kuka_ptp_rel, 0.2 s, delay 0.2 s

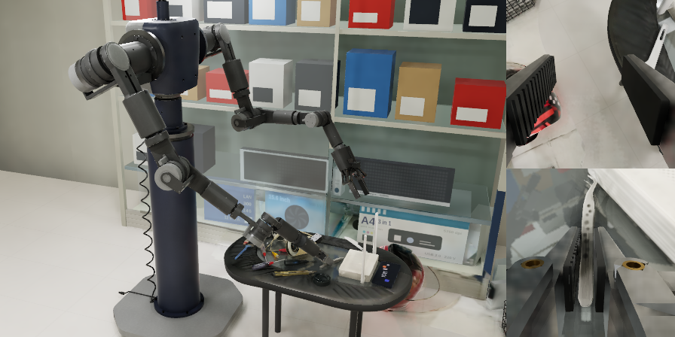R joints -62 89 75 -28 74 35 -94, 644 -80 18, 46 59 -67, 79 -61 1, 9. L joints -111 -96 113 -76 -6 60 5, 702 216 163, 54 -29 -79, -47 -88 0, 49. Camera 953 -1674 947, -33 88 -34, 94 35 0

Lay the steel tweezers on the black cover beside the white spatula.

R: PTP_REL {A1 -0.72, A2 -0.61, A3 -1.12, A4 -2.52, A5 -1.13, A6 0.25, A7 2.97}
R: GRIP(0.0)
L: GRIP(50.0)
